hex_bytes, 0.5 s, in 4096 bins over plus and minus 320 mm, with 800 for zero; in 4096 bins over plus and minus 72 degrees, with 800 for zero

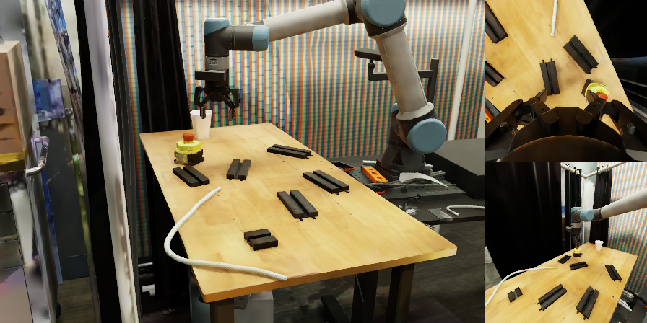R -81 352 1435, -1 100 0, -97 -1 25, 85. Camera 530, 0 33 94, 100 0 0

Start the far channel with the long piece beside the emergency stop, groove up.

9369229EE80B801549002
